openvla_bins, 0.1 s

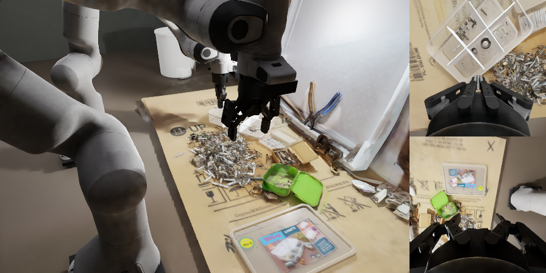R 108 -7 666, -3 85 52, -90 21 -38, 85. L 72 -150 1250, 3 85 52, 22 51 -83, 5. Camera 647, 0 -85 -53

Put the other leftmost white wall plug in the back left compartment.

128 128 128 128 128 128 255 133 123 135 128 140 136 0
